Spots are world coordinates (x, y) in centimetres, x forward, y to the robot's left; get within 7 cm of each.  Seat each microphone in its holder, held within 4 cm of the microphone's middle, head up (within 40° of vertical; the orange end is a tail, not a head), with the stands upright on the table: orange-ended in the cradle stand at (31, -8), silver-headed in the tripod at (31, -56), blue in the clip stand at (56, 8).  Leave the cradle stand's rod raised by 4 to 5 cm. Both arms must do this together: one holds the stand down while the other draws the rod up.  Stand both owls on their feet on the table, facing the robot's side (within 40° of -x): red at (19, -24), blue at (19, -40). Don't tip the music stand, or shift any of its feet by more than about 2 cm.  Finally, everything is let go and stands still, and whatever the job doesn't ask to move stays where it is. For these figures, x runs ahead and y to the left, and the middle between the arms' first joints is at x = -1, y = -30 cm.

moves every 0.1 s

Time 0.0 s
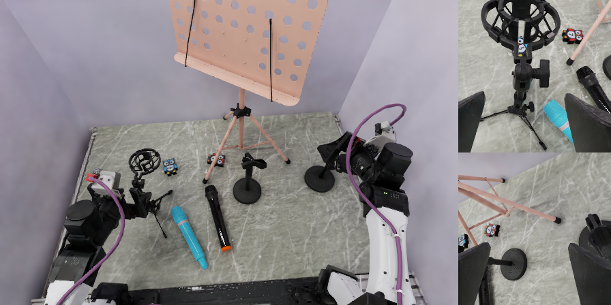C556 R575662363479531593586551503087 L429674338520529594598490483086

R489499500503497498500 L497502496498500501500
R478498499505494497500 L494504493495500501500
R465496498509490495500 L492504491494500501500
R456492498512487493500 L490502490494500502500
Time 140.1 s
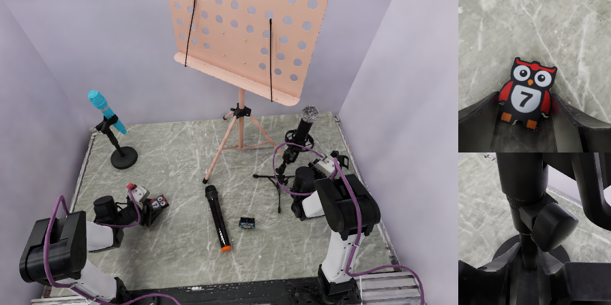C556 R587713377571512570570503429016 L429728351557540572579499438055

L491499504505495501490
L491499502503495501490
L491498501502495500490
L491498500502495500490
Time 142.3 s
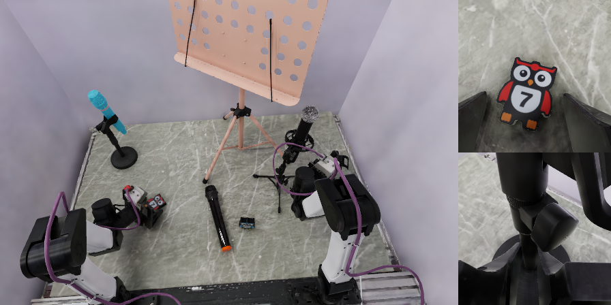C556 R587713377571512570570503429016 L426728351553539575581500442084

hold
hold
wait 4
L496497495
L492495490
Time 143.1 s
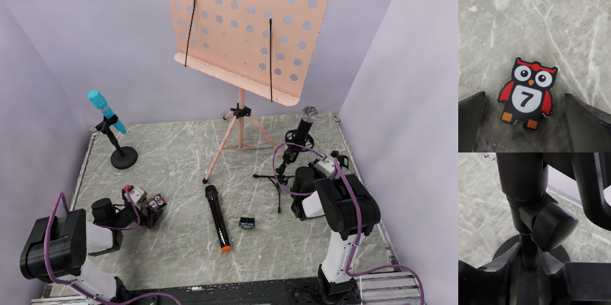C556 R587713377571512570570503429016 L426727351553539576582501443085

L490493485
L489495480
L492499477498503500500
L495501476497504499500
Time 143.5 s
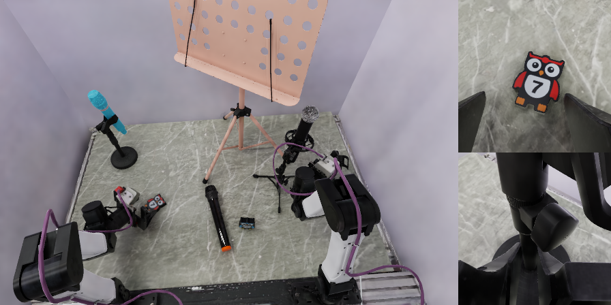C556 R587713377571512570570503429016 L421723349550537578584503445085

L497502477497505499500
L498503478497505499500
L500504480496505500500
L502505482495505500500
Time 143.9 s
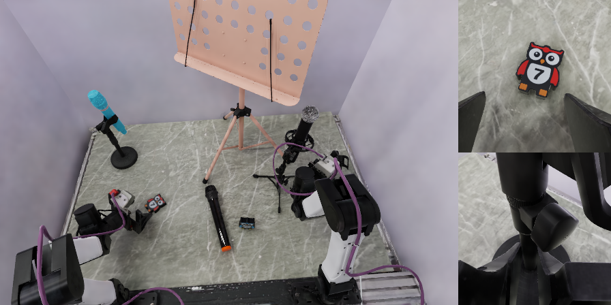C556 R587713377571512570570503429016 L419721345550539578583503445085

L505504486494505501500
L505503490493505502500
L505501496492505504500
L504499501492505506500
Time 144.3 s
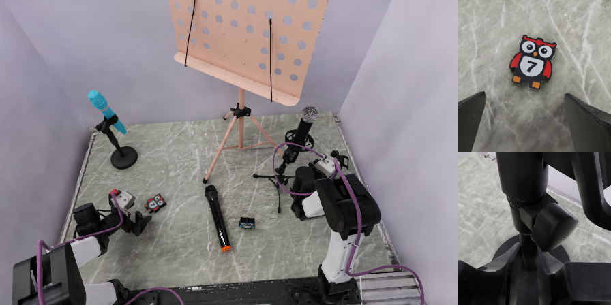C556 R587713377571512570570503429016 L419721343551544574582502443085

L505500502491504508500
L506503501489504508500
L506503500488503509500
L504502501488503510500
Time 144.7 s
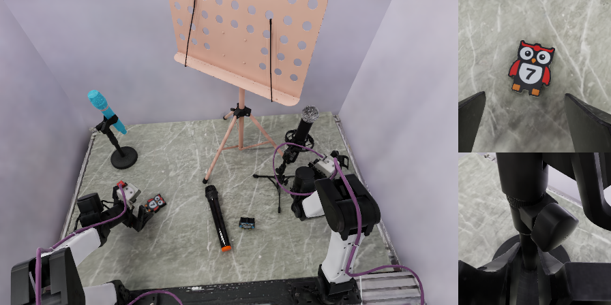C556 R587713377571512570570503429016 L421719345550553569580502440085

L503502501487503511496
L503502501487503511500
L503502501486503512495
L504504500484503512500
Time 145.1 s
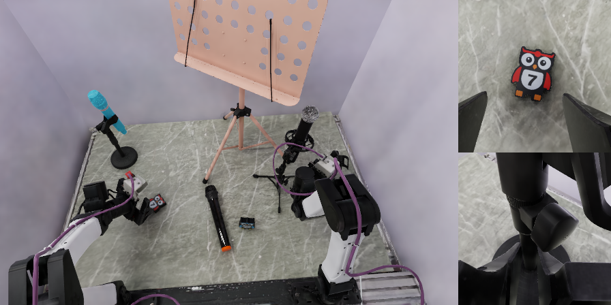C556 R587713377571512570570503429016 L423716348546563562578505437081

L504506499482504513500
L504507498481504514500
L505507498480504516500
L506507497479504517500
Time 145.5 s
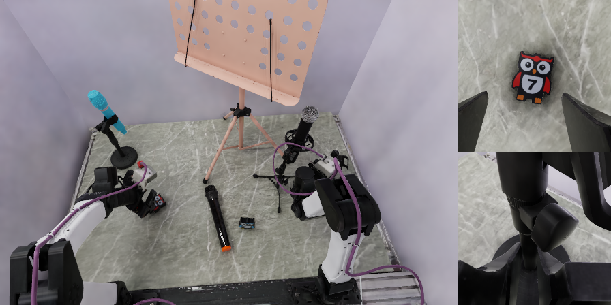C556 R587713377571512570570503429016 L425715351540576551575505434080

L506508498478504519500
L505508497476504520500
L504508496476504521495
L503507495475503522495
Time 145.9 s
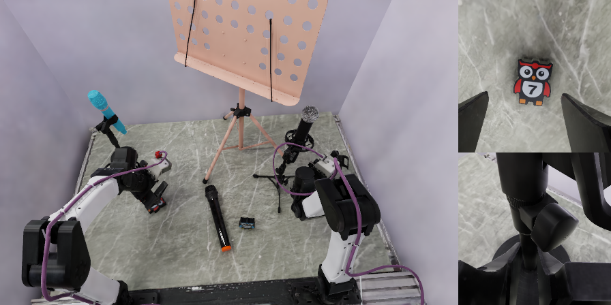C556 R587713377571512570570503429016 L429714355528589535570505429077

L502507493475503523495
L501507492475502523500
L501507491475502523500
L499506489477502522500
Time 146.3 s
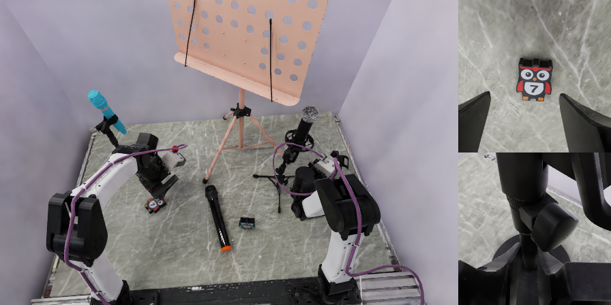C556 R587713377571512570570503429016 L433713359512598517566505425075

L497505487480502518500
L496504485481501517500
L496503487482501516500
L498503490483501515500
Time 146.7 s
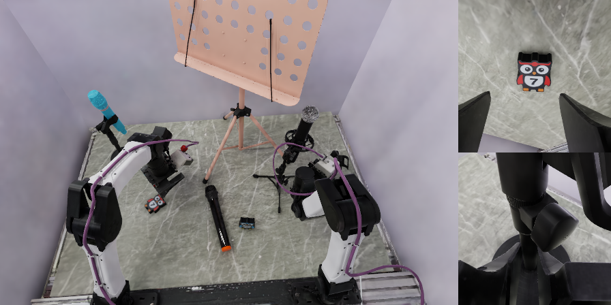C556 R587713377571512570570503429016 L434713360499600505564504423075

L499504489484502515500
L497504487484502514500
L495503486487501511500
L494503487489501508500
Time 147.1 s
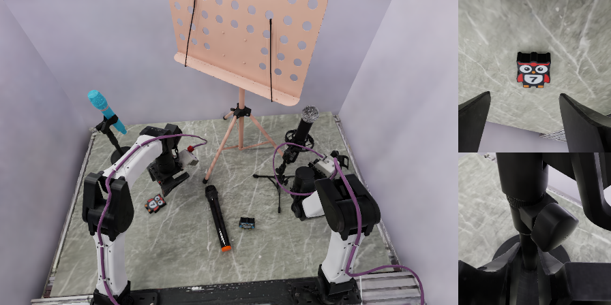C556 R587713377571512570570503429016 L436713360490599496562503422075

L493504487491500506500
L495503490493500505500
L496505491494500504500
L497506492494501504500
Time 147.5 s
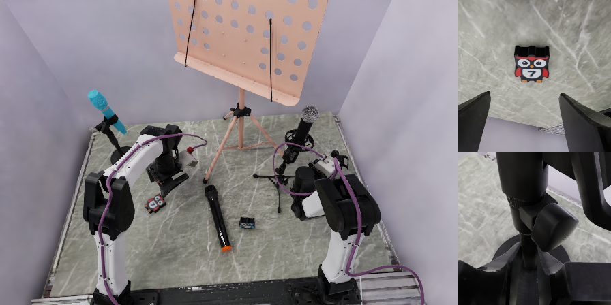C556 R587713377571512570570503429016 L435713358488599493563503422075

L497506493494501503500
L498504495496501502500
L499500497
L500498499
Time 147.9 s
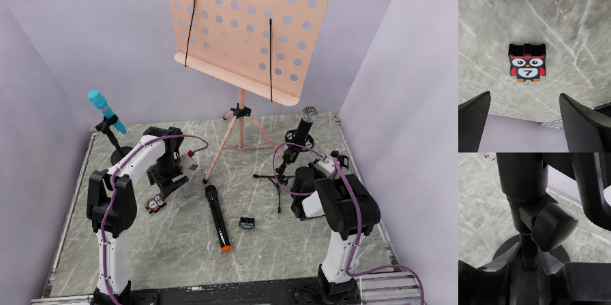C556 R587713377571512570570503429016 L434715357486598489562500422075

L500498500
L501498501
L500498501
L500498501
hold
L500498501
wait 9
L499510500
L498522499501498500500
L498522499
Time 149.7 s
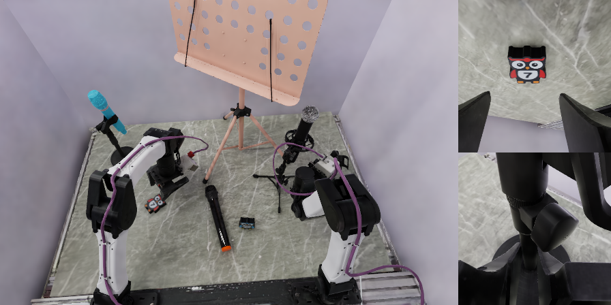C556 R587713377571512570570503429016 L434716356486598489562500422075

L497527498
L498526500
L498525499
L497524499
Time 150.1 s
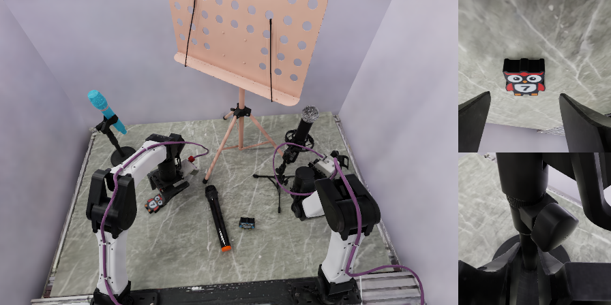C556 R587713377571512570570503429016 L434722356486598489562501422075

L497522500
L496522499
L496519498
L495518498
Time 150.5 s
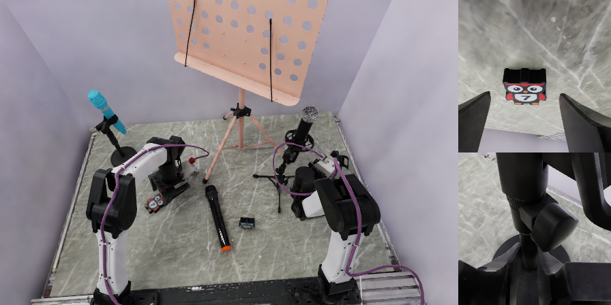C556 R587713377571512570570503429016 L434725356486599491562502422075

L495519497
L494521496
L494522495497499501500
L494521496497499501500
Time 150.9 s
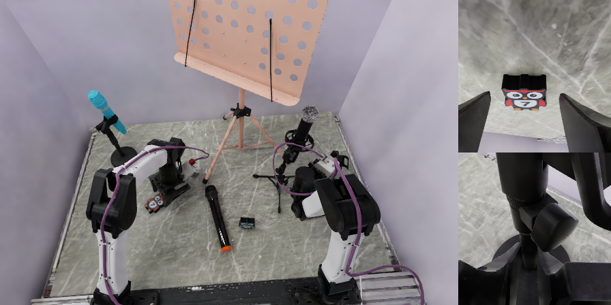C556 R587713377571512570570503429016 L434727356486599492562502422075

L494518497497499501500
L494517496497499501500
L494516495496499501494
L494516494496499501494
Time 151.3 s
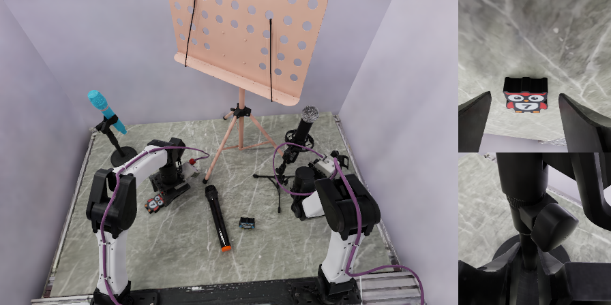C556 R587713377571512570570503429016 L434727357487599493562503421071

L493516494496499501495
L494515494496499501500
L496512496497499501500
L499506498
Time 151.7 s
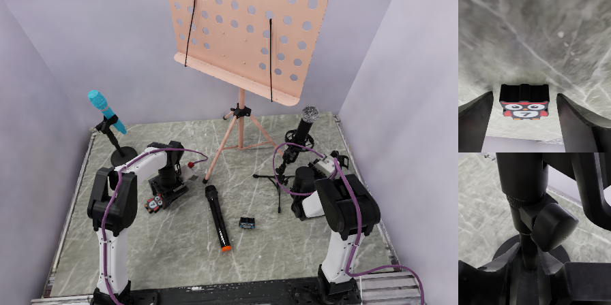C556 R587713377571512570570503429016 L432731355486598489563500422069

L501501500500500500460
L501498500500500500460
L501498500500500500460
L501498500500500500460
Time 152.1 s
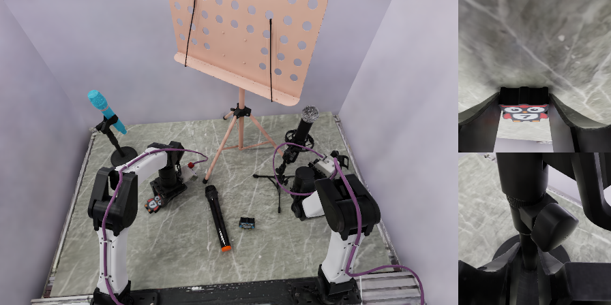C556 R587713377571512570570503429016 L432732355486598489563500422048

L501498500500500500460
L501498500500500500460
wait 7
L500492500
L500485500
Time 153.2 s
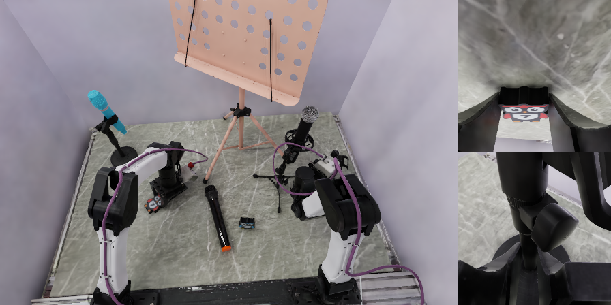C556 R587713377571512570570503429016 L432731355486598488563500422048

L501476500
L501470500502499500490
L506468498506498498490
L509466495510496496490
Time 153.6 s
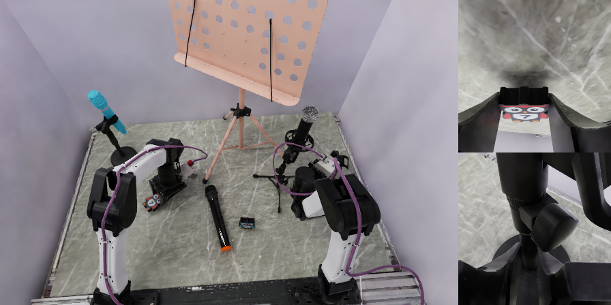C556 R587713377571512570570503429016 L432726355486598489563500423048

L516467493517493493490
L522473489520492492490
L528481490524490490490
L531486494526489488490
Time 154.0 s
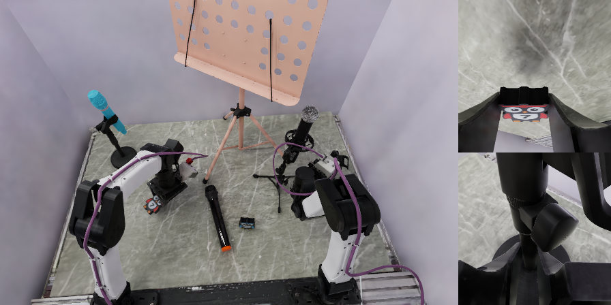C556 R587713377571512570570503429016 L437718349490599503567509427048

L532489497528488487490
L532488501529488486490
L532488503530487485490
L532487504531487485490
